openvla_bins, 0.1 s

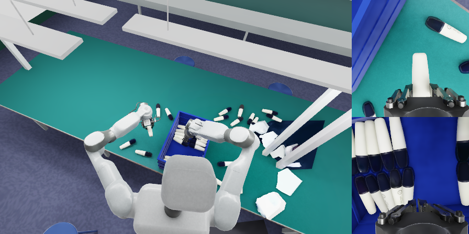R 61 179 1438, -21 37 91, -47 77 -42, 7. L -204 92 1440, 0 45 89, -97 22 -11, 33. Camera 1444, 3 -55 -83

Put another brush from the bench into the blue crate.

137 129 117 127 128 127 23 139 128 118 130 134 138 56
